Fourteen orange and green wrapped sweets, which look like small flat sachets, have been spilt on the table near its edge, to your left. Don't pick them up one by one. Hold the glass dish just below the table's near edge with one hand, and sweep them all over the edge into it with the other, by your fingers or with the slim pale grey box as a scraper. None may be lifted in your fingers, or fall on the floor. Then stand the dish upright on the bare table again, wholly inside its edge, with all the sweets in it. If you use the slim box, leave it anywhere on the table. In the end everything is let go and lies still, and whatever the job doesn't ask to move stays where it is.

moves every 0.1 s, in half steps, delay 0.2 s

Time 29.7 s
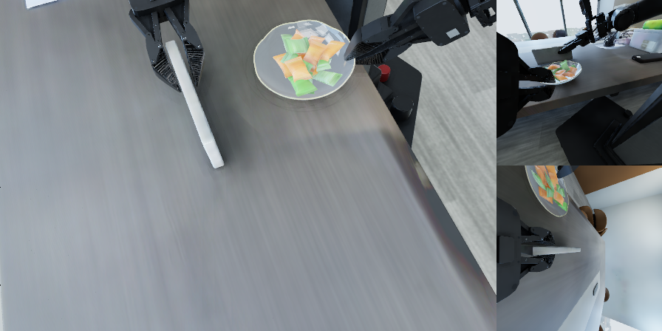C561 R470637360533534412407500464022e464581496 L526642374423563502563577497004e620525379

L496506499e499508492
hold
hold
hold
R500500500500500500536 L500500500502500501516
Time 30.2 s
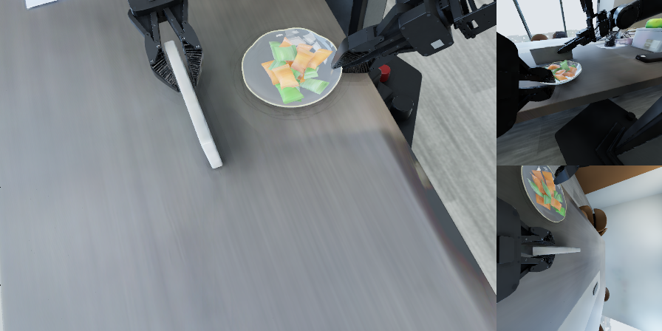C561 R470637360533534412406500465022e464581496 L524644374423563502563578497004e619529378

R500500500500500500536 L500500500502500501516
R500500500500500500532 L500500500501500498512
R500500500500500500515 L500500500501500498505
R500500500500500500505
hold
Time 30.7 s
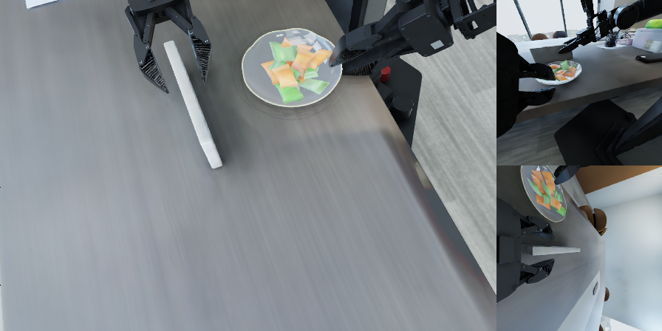C561 R470637360533534412406500465056e463581496 L524644374422563502563578498018e619528377

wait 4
R495478512 L516488500
R491456524 L531476500
R488442539 L543468499
R487436547 L547462497
R486446545 L549452497
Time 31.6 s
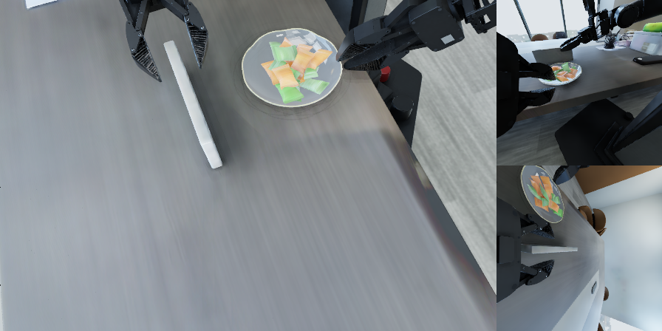C561 R468629364533534412406500465057e463578501 L529640374422563503563578498018e620522376

R487456541 L552442497
R494480526 L544452497
R501496511 L535464498
R505502504 L518480497
L507496498
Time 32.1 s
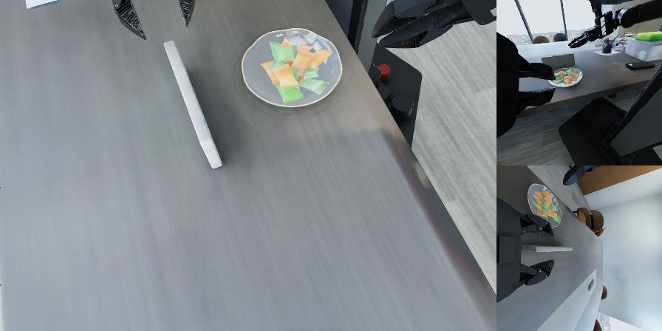C561 R465620371533534412406500465057e461571509 L540627373422563503563578498018e620507375

hold
hold
hold
hold
hold
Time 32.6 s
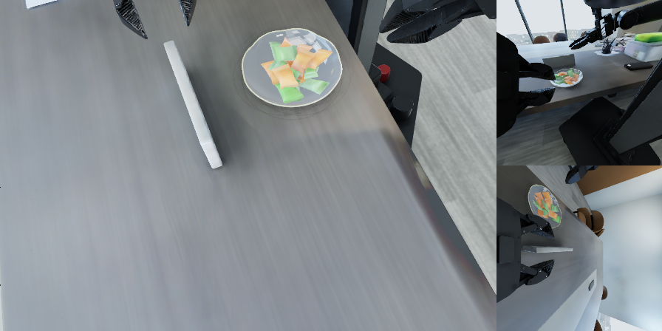C561 R465620372533534412406500465057e461571510 L541627373423563503563577498018e619504375

hold
hold
hold
hold
hold
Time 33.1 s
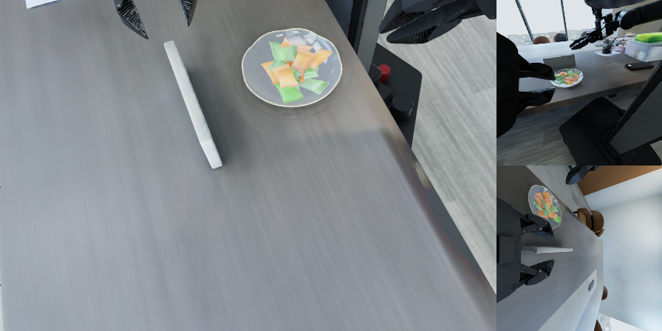C561 R466620372533534412406500465057e461571510 L540627373422563503563578498018e619504375

hold
hold
hold
hold
hold
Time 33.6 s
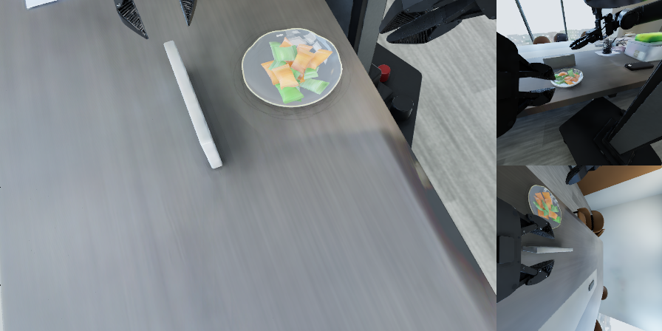C561 R466620372533534412406500465057e461571510 L540627373423563503563578498018e619504375

done
